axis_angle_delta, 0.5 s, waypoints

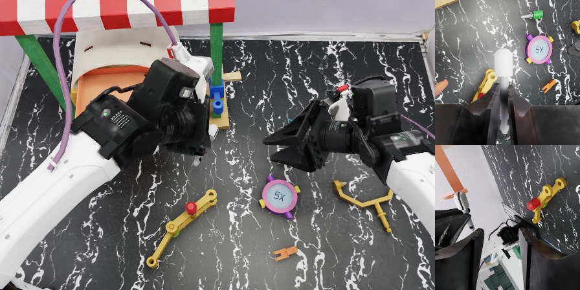R 318 -93 199, 32 79 -53, -34 -43 -84, 42. L 311 42 232, 50 -41 -76, -29 -91 30, 9. Camera -7 10 853, 44 1 -90, 3 -100 0

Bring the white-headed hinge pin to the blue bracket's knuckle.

right gripper: 4.1
left position: -0.9 -8.0 -3.8; rotation: -0.77 0.39 -0.50 14.9; gripper: 0.0
